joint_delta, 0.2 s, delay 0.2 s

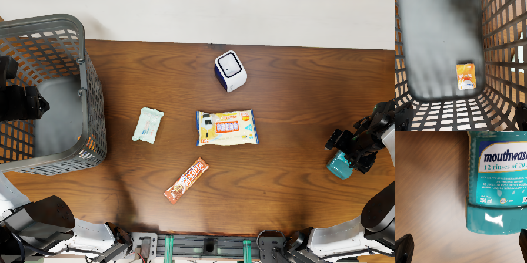R joints -30 104 70 -55 1 9, 278 -410 78, 0 -2 -100, -62 -79 1, 85. L joints 37 100 118 -91 13 27, 301 430 316, 36 0 -93, 13 -99 5, 81. Camera 69 44 819, 35 0 -94, 3 -100 1

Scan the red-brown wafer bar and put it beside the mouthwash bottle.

R604500523486505626496 L430471586465483455509
